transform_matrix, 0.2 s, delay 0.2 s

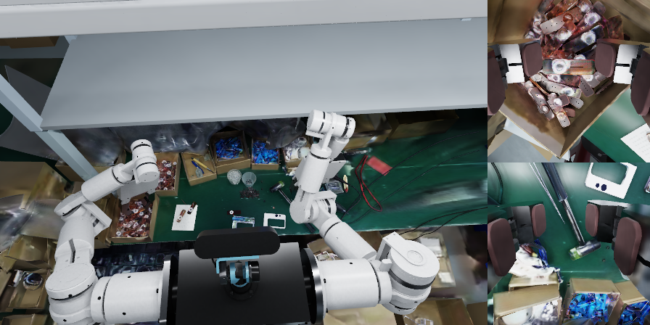R 413 -268 138, -2 18 -98, -10 98 18, 57. L 423 463 74, -8 35 -93, 48 -81 -34, 56. Camera -101 -11 1277, 52 -2 -86, -6 -100 -2
right matrix: -0.994 -0.104 -0.024 0.413 -0.107 0.978 0.180 -0.268 0.005 0.182 -0.983 0.138; gripper: 0.057
left matrix: 0.873 0.482 -0.078 0.423 0.477 -0.807 0.349 0.463 0.105 -0.342 -0.934 0.074; gripper: 0.056

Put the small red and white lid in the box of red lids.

right matrix: -0.994 -0.104 -0.024 0.414 -0.107 0.978 0.180 -0.268 0.005 0.182 -0.983 0.138
left matrix: 0.872 0.483 -0.078 0.422 0.478 -0.809 0.343 0.466 0.103 -0.336 -0.936 0.063; gripper: 0.075
